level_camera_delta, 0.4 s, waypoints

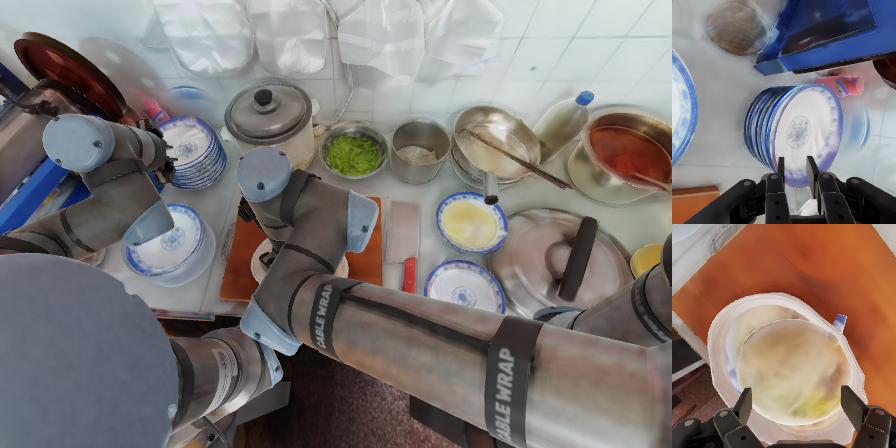R -108 631 243, 0 100 0, 69 0 73, 88. L -407 540 465, -17 78 60, -21 -62 75, 26. Camera 744, -3 89 45, 100 4 0

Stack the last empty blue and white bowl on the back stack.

R589425597500528500500 L499498499500500500501
